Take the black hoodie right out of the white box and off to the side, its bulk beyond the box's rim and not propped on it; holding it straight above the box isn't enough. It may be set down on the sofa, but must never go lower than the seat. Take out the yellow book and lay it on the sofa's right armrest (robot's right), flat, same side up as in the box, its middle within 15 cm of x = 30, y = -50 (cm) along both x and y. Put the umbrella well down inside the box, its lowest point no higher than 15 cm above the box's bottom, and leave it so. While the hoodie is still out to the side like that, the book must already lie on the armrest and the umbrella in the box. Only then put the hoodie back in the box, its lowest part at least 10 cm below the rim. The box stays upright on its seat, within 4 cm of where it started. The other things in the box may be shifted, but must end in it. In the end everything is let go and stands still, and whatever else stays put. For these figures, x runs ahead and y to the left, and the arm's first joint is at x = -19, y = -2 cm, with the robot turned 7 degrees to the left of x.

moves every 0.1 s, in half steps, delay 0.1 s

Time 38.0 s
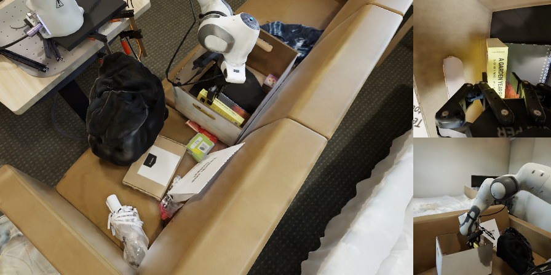C564 R502720397470594486551529581053e440575436

R550528491504494495507
R552518496504494495507
R554516497504494495506
R555514499505494493500
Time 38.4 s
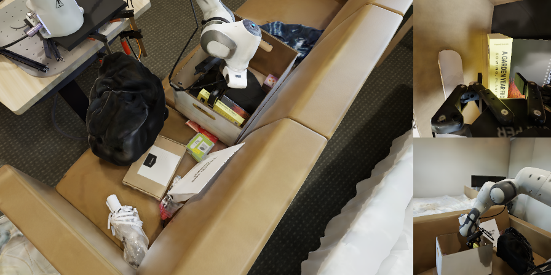C564 R504722395470594485551529581060e441580435

R549514501507494494500
R542514503507494494500
R537516505507494494500
R532518507507496494500
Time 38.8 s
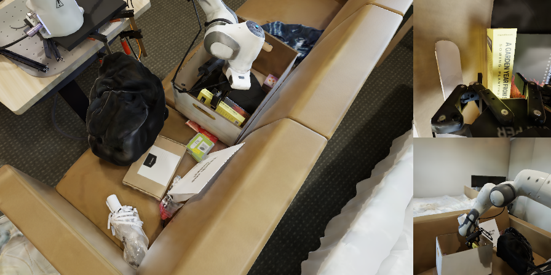C564 R506723394470594485551529581060e441582435

R529518508507496494500
R500500500500500500500
R500500500
hold
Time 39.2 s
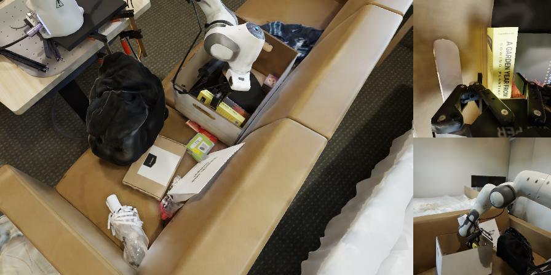C564 R505724393469594484551530581060e441583435

R508498508
R512498512
R514498513
R514498513
R513498510
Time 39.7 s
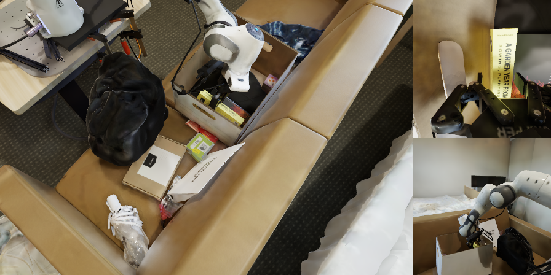C564 R505724393469594484550531581060e441583435

R512498507
R509498504
R508500501
R505500498
